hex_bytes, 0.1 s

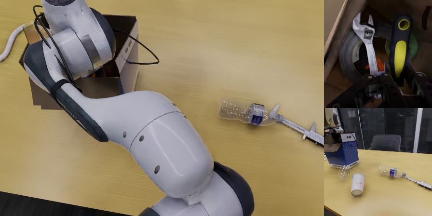R -240 830 442, -16 98 9, -39 -15 91, 27. Camera 989, 0 94 34, 100 0 0

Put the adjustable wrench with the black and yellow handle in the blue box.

8008008007FE801808FFE
